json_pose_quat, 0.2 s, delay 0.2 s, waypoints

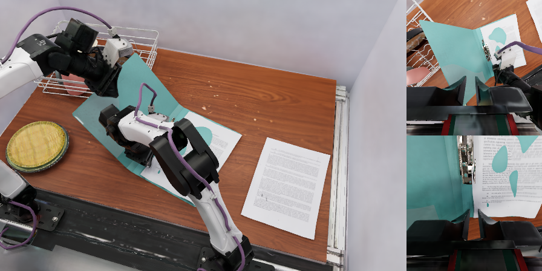R 238 29 37, 39 -12 -92, -25 -97 2, 20. L 332 136 230, 51 -36 -78, -59 -81 0, 22. Camera -241 -282 945, 56 15 -82, 26 -97 0
{"right": {"position": [0.238, 0.029, 0.037], "rotation": [0.035, 0.971, -0.120, 0.203], "gripper": 0.020}, "left": {"position": [0.332, 0.136, 0.230], "rotation": [0.101, 0.897, -0.293, 0.314], "gripper": 0.022}}

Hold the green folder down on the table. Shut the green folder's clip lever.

{"right": {"position": [0.253, 0.012, 0.077], "rotation": [0.013, 0.973, -0.075, 0.217]}, "left": {"position": [0.331, 0.135, 0.230], "rotation": [0.099, 0.900, -0.290, 0.311], "gripper": 0.023}}
